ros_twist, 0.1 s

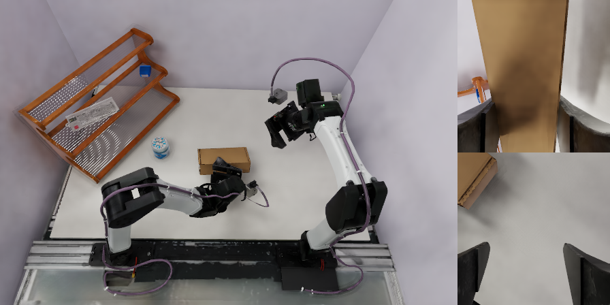R 347 -212 209, 40 37 -84, 68 -73 0, 80. L 295 -9 88, 90 -21 -38, -38 3 -92, 50. Camera -184 1 969, 52 -4 -85, 0 -100 5

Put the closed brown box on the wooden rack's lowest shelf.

right_twist: {linear: {x: -0.002, y: 0.003, z: 0.001}, angular: {x: 0.00, y: 0.00, z: 0.00}}
right_gripper: {position: 0.080}
left_twist: {linear: {x: -0.001, y: -0.003, z: 0.006}, angular: {x: 0.00, y: 0.00, z: 0.00}}
left_gripper: {position: 0.030}
